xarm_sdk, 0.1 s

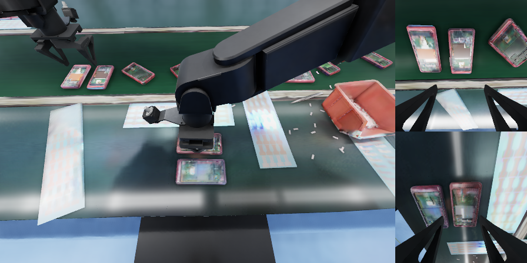R 392 28 54, -2 -1 -100, 100 -4 -2, 65. L 635 390 94, 0 0 -100, 0 -100 0, 85. Base. Camera 220 27 385, 50 0 -87, 0 -100 0
right.set_servo_cartesian([391.7, 28.0, 53.6, -178.6, 0.5, 87.7])
right.set_gripper_position(553)
left.set_servo_cartesian([635.4, 390.5, 93.5, 179.8, -0.1, 0.0])
left.set_gripper_position(726)
base.move(0.0, 0.0, 0.0)

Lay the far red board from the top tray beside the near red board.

right.set_servo_cartesian([393.1, 10.7, 77.1, -178.7, 0.4, 87.7])
right.set_gripper_position(723)
left.set_servo_cartesian([635.5, 390.3, 93.4, 179.8, -0.1, 0.0])
left.set_gripper_position(732)
